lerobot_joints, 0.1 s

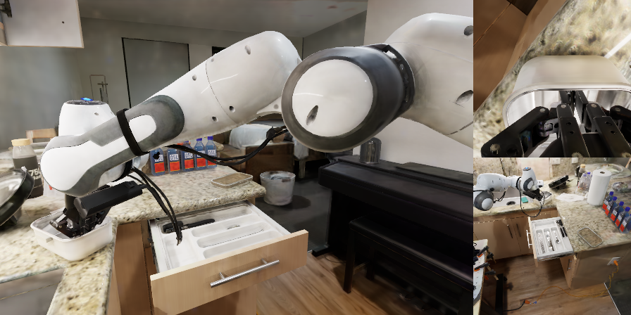R joints 37 62 6 -52 -9 132 10, 660 559 26, 24 17 -96, -58 82 0, 10. Camera 30 451 344, 87 -44 -22, -46 -89 -2
{"j1.pos": 37.5, "j2.pos": 61.7, "j3.pos": 6.0, "j4.pos": -52.3, "j5.pos": -8.8, "j6.pos": 131.5, "j7.pos": 10.0, "grip.pos": 12}

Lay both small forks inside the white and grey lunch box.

{"j1.pos": 37.4, "j2.pos": 61.2, "j3.pos": 5.9, "j4.pos": -53.9, "j5.pos": -9.0, "j6.pos": 133.4, "j7.pos": 10.2, "grip.pos": 30}
